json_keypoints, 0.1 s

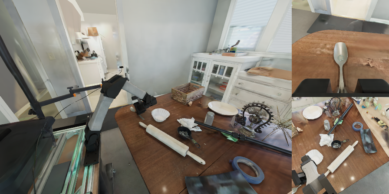R 335 226 12, -25 74 -63, 95 32 -1, 10. Camera 184 -478 555, 27 84 -47, 95 -32 -3
{"arm": {"points": [364.9, 137.6, 87.3, 320.1, 221.3, 12.3, 348.9, 231.0, 12.1]}}

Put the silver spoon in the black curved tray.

{"arm": {"points": [364.8, 137.6, 89.7, 324.9, 222.7, 14.4, 344.6, 229.4, 14.3]}}
